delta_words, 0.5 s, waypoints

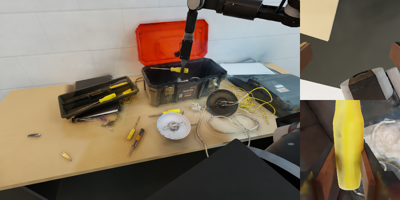R 170 383 662, -3 100 -8, 25 9 96, 19. L -612 261 76, -1 100 -1, 50 0 -86, 74. Base. Head -30 42. Camera 539, 0 67 74, 100 0 0

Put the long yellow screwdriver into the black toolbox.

R left 1 down 73 away 1 tipaway 0 close 19 L right 0 E501500
